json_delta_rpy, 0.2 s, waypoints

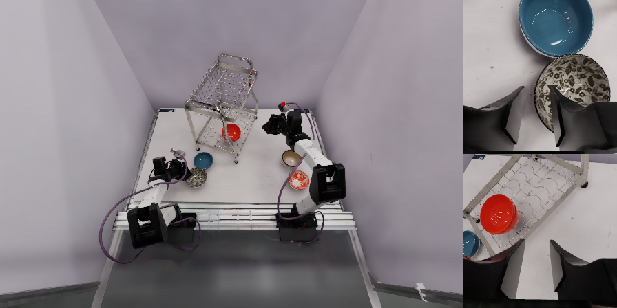R 449 -170 217, 79 50 -36, 40 -86 -32, 35. L 248 270 62, 65 -45 -62, -38 -89 24, 37. Camera -191 9 982, 52 1 -86, 0 -100 -2

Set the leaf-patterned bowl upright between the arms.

{"right": {"rotation": {"roll": 0.0, "pitch": 0.0, "yaw": 0.2}, "grip": 0.42}, "left": {"position": {"x": 1.2, "y": -1.1, "z": -9.1}, "rotation": {"roll": 1.1, "pitch": 0.5, "yaw": 1.1}, "grip": 0.42}}
